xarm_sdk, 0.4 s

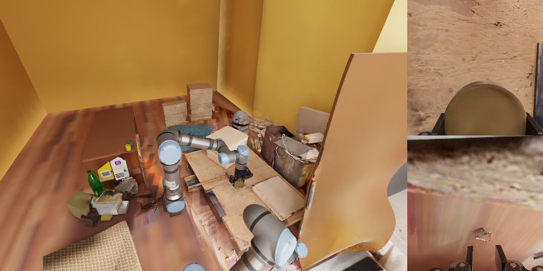R 524 -157 -95, -19 57 -80, -95 -32 0, 28. L 461 169 173, 0 0 -100, -99 -10 0, 81. Camera -69 -676 1210, 26 80 -54, 95 -30 0
right.set_servo_cartesian([524.1, -157.4, -95.2, -179.6, 36.8, -70.9])
right.set_gripper_position(267)
left.set_servo_cartesian([461.4, 169.2, 173.4, 179.9, 0.3, -84.2])
left.set_gripper_position(782)

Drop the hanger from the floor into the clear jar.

right.set_servo_cartesian([520.0, -151.2, -107.8, -180.0, 36.9, -71.1])
right.set_gripper_position(263)
left.set_servo_cartesian([461.5, 169.2, 173.5, 179.9, 0.3, -84.2])
left.set_gripper_position(391)
